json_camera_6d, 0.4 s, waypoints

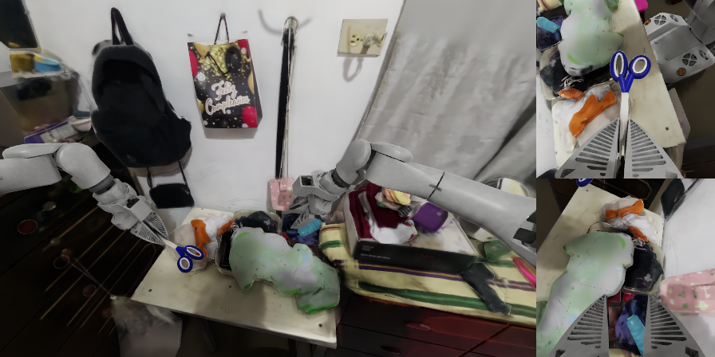R 90 133 752, -42 55 72, -3 -81 59, 64. L -344 196 702, 31 73 61, -45 68 -58, 11. Base. Camera 766, 0 -81 -59
{"right": {"position": [0.090, 0.133, 0.752], "rotation": [-0.907, -0.225, -0.357, -0.033, -0.806, 0.591], "gripper": 0.064}, "left": {"position": [-0.344, 0.196, 0.702], "rotation": [0.838, 0.095, -0.538, -0.450, 0.679, -0.581], "gripper": 0.011}, "base": [0.000, 0.000, 0.000]}

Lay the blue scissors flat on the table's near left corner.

{"right": {"position": [0.090, 0.133, 0.752], "rotation": [-0.907, -0.224, -0.358, -0.034, -0.806, 0.591], "gripper": 0.065}, "left": {"position": [-0.366, 0.202, 0.687], "rotation": [0.828, 0.121, -0.548, -0.478, 0.662, -0.577], "gripper": 0.000}, "base": [0.000, 0.000, 0.000]}
